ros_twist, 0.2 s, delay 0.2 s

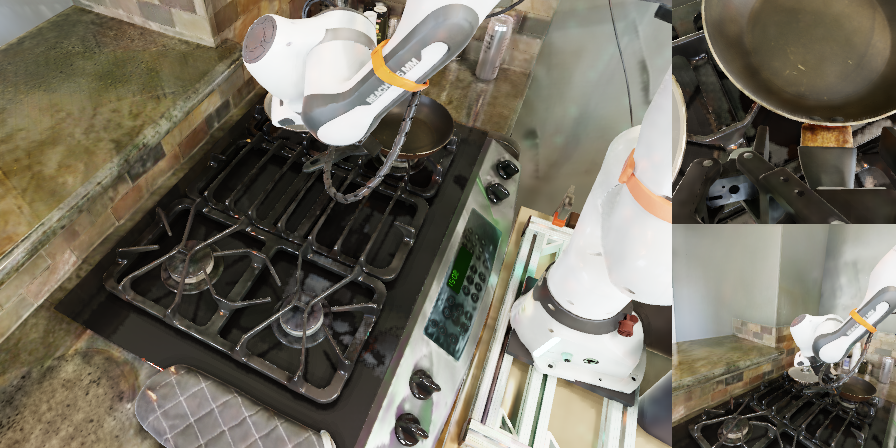R 443 -138 95, -26 -51 -82, -90 43 2, 81. Camera 189 482 685, 28 -55 -79, -89 -45 0

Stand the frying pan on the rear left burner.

twist: {linear: {x: -0.002, y: -0.008, z: -0.012}, angular: {x: 0.00, y: 0.00, z: 0.00}}
gripper: {position: 0.082}
